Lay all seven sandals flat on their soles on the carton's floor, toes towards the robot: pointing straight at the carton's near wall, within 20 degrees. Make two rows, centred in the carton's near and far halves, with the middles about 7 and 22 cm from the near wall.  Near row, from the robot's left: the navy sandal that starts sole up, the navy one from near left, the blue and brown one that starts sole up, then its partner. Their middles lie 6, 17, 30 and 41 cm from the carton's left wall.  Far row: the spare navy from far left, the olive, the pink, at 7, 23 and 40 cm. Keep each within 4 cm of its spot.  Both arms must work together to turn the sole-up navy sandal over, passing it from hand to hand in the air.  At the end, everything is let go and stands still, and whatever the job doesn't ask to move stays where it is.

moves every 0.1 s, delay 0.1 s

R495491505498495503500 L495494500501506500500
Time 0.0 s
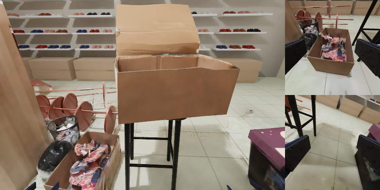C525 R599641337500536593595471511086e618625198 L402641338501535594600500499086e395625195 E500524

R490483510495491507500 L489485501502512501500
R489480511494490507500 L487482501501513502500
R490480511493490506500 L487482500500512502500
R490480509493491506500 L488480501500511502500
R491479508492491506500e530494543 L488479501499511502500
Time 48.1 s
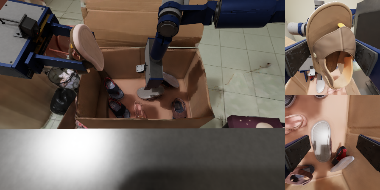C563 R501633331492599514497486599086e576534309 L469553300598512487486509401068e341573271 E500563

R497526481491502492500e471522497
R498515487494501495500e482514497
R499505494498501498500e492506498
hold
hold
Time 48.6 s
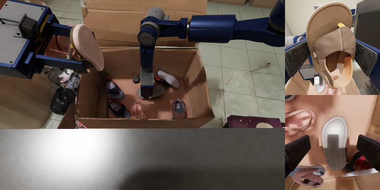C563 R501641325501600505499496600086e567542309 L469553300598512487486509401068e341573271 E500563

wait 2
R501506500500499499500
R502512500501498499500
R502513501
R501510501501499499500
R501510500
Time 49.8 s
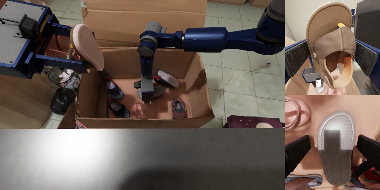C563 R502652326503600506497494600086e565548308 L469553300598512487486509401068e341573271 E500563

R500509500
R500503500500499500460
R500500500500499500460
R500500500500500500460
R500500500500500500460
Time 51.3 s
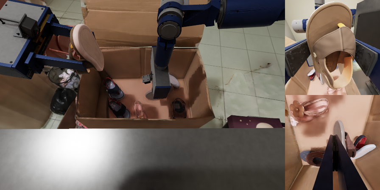C563 R512622315497600506495494600000e580529309 L469553300598512487486509401068e341573271 E500563

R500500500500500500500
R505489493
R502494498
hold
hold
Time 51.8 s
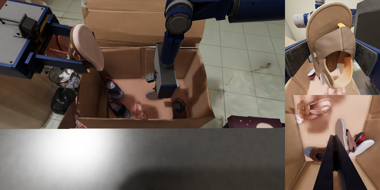C563 R512622315497600506495494600000e583526308 L469553301598512487486509401068e341573271 E500563

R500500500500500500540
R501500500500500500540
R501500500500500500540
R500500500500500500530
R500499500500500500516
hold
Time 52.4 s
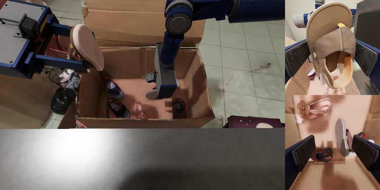C563 R512622315497600506495494600070e584527309 L469553301598512487486509401068e341573271 E500563

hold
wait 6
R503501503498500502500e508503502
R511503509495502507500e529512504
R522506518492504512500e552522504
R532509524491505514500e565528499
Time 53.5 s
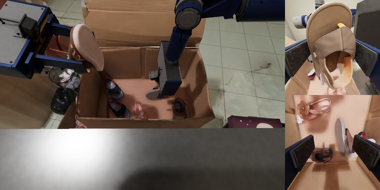C563 R517623319487599499497501600070e595531308 L469553301598512487486509401068e341573272 E500563

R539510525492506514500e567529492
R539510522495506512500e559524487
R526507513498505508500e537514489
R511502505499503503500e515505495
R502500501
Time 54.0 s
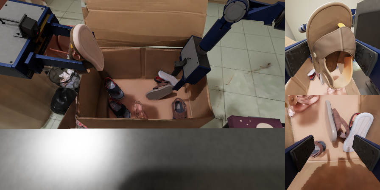C563 R532627329470595493505509599070e619541306 L469553301598512487486509401068e341573272 E500563

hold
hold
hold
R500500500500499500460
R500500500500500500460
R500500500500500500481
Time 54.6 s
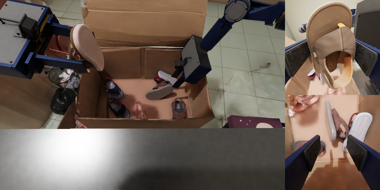C563 R532627329470595493505509600035e620541305 L469553301598512487486509401068e341573272 E500563

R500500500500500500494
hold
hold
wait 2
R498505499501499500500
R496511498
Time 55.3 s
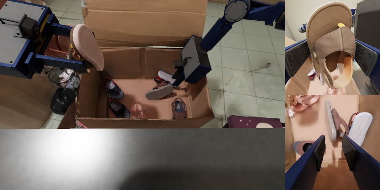C563 R531628329470595493504508600030e619542306 L469553301598512487486509401068e341573272 E500563

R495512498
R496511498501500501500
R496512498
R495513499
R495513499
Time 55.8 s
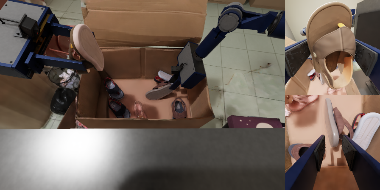C563 R529634327469595494503507600030e618545306 L469553301598512487486509401068e341573272 E500563

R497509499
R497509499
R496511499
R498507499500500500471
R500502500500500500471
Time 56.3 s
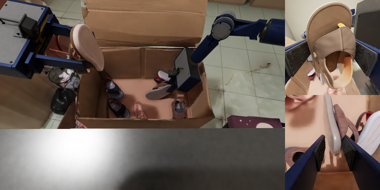C563 R527640327469595494503508600011e617548307 L469553301598512487486509401068e341573272 E500563

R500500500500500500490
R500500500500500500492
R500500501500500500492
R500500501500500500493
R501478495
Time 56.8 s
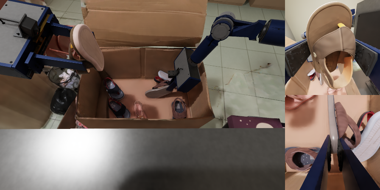C563 R527640327469595494503508600008e618546307 L469553301598512487486509401068e341573271 E500563

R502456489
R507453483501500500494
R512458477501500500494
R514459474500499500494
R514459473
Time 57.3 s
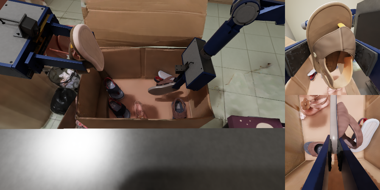C563 R532618317469595494503507600007e624534302 L469553301598512487486509401068e341573272 E500563

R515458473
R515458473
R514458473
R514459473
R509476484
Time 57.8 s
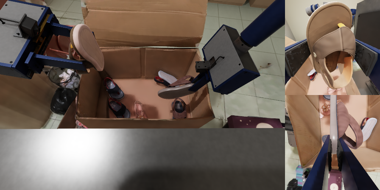C563 R540595302469595494503507600007e632523294 L469553301598512487486509401068e341573272 E500563

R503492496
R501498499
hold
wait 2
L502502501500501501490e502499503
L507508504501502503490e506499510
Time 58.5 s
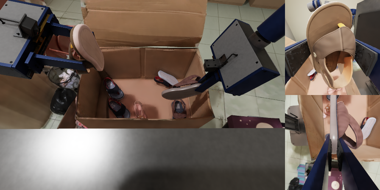C563 R541593301469595494503507600007e634521291 L469553301598513487486510401068e343573274 E500563

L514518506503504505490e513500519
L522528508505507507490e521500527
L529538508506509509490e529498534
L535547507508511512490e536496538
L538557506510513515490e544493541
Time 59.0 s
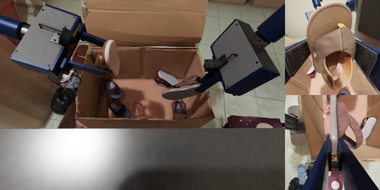C563 R541593300469595494503507600007e634521291 L482570305593529476471516406068e356572287 E500563

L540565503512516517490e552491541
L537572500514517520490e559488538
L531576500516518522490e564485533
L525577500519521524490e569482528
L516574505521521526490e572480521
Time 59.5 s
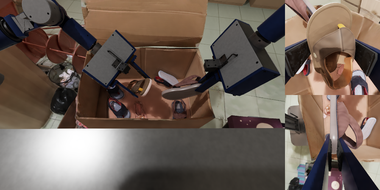C563 R541593300469595494503507600007e634521291 L500610307562570464435521427068e386566305 E500563

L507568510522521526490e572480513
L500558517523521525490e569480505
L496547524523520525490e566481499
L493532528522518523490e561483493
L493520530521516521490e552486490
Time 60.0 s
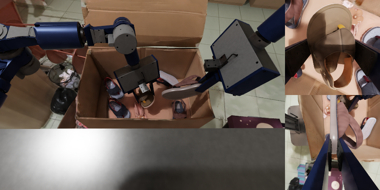C563 R541593300469595494503507600007e634521291 L499640317511599487407506464068e420556309 E500563

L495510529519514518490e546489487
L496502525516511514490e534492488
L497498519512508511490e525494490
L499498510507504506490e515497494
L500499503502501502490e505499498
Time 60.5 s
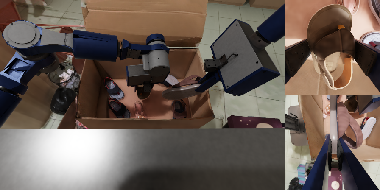C563 R541593300469595494503507600007e634521291 L497642329487598513402490481068e438552304 E500563

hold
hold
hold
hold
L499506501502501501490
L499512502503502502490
